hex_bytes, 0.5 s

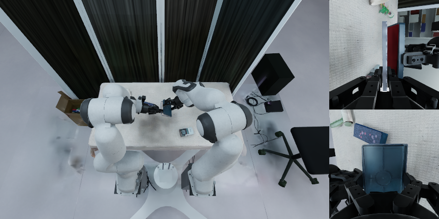R 51 1099 617, -63 78 -3, 78 63 2, 75. L -5 1106 588, 93 37 3, 37 -93 2, 8. Camera 1255, 2 88 48, 100 -2 0

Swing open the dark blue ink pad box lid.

7FD8068077FE7FC7F70057FA7FB7FB800800800FFF
